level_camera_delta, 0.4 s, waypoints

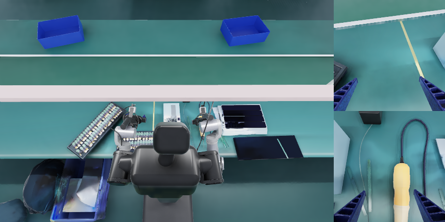R 256 1196 597, -5 79 60, 100 1 8, 81. L -218 1176 634, 12 58 81, 99 0 -15, 103. Camera 1316, 0 87 49, 100 -1 0

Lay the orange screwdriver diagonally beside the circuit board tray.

R528520475474507498499
